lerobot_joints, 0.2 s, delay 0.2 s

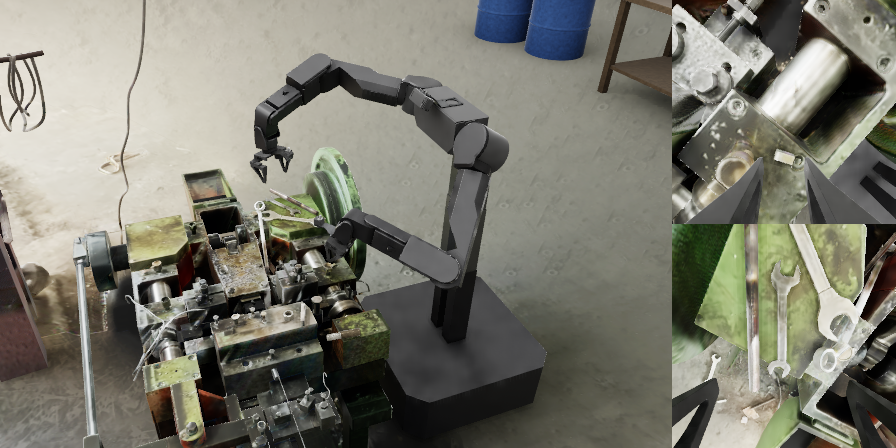R joints -98 38 115 -68 -1 74 -22, 504 -286 124, -8 15 -99, 86 52 0, 99. L joints 33 -28 -52 103 43 4 -77, 411 86 11, 27 -30 -92, -73 -68 1, 32. Camera 871 1506 1155, -26 -78 -56, -95 32 0
{"right_j1.pos": -98.0, "right_j2.pos": 38.2, "right_j3.pos": 114.9, "right_j4.pos": -67.6, "right_j5.pos": -1.4, "right_j6.pos": 73.7, "right_j7.pos": -21.9, "right_grip.pos": 99, "left_j1.pos": 33.2, "left_j2.pos": -28.4, "left_j3.pos": -52.3, "left_j4.pos": 102.9, "left_j5.pos": 42.8, "left_j6.pos": 4.0, "left_j7.pos": -77.0, "left_grip.pos": 32}

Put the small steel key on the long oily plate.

{"right_j1.pos": -98.0, "right_j2.pos": 38.2, "right_j3.pos": 114.9, "right_j4.pos": -67.6, "right_j5.pos": -1.4, "right_j6.pos": 73.7, "right_j7.pos": -21.9, "right_grip.pos": 100, "left_j1.pos": 34.2, "left_j2.pos": -29.4, "left_j3.pos": -56.2, "left_j4.pos": 101.7, "left_j5.pos": 43.6, "left_j6.pos": 5.5, "left_j7.pos": -73.7, "left_grip.pos": 32}
